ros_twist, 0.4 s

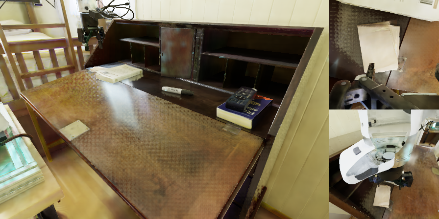R 499 250 117, -1 0 -100, -95 -31 1, 84. Camera 60 -659 287, 64 60 -48, 69 -72 1

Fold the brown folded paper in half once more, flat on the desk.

twist: {linear: {x: 0.001, y: 0.000, z: 0.000}, angular: {x: 0.00, y: 0.00, z: 0.00}}
gripper: {position: 0.083}
